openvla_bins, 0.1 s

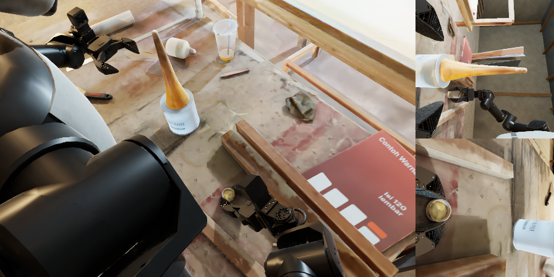R 61 164 798, -46 -12 88, 72 -63 30, 38. L -249 -244 877, 79 44 -42, -59 71 -37, 92. Camera 769, -13 -54 -83

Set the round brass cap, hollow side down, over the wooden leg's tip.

127 126 125 130 129 127 0 128 128 128 128 128 128 255
